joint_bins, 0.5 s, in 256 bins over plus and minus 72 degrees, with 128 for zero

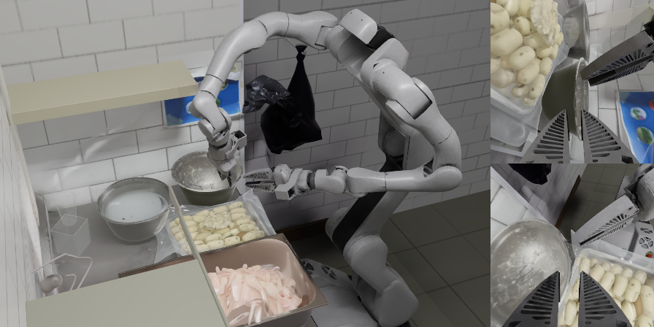R joints 57 3 -145 -64 14 64 59, 410 -113 170, -21 -34 -92, -39 89 -24, 35. L joints 91 16 26 -123 -81 14 6, 329 -128 141, 68 -67 -28, 20 -20 96, 24. Camera 897 1425 1345, -28 -78 -56, -94 34 0

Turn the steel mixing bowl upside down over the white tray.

128 129 127 129 129 128 128 78 128 128 128 128 128 128 128 51
